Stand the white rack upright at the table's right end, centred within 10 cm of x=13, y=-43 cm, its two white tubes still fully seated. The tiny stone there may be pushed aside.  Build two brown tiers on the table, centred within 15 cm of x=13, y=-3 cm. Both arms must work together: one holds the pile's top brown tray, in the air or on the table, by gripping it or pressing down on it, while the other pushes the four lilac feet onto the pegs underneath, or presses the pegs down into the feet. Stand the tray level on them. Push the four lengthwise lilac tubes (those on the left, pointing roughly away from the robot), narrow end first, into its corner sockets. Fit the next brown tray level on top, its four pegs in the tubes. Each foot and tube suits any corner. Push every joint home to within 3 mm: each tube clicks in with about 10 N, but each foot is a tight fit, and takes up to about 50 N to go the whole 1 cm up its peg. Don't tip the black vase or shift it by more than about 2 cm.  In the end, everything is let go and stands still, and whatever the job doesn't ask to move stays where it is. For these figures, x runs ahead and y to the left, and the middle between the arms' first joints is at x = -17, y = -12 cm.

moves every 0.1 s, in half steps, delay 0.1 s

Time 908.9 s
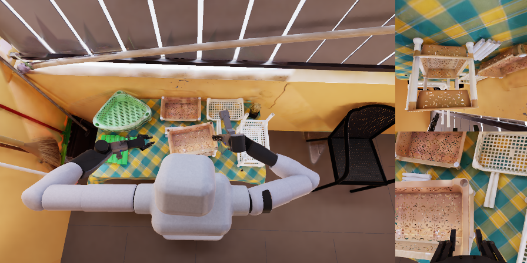C572 R531767333476590536597519518031e616710268 L442767327582547533462500592025e371679252

done
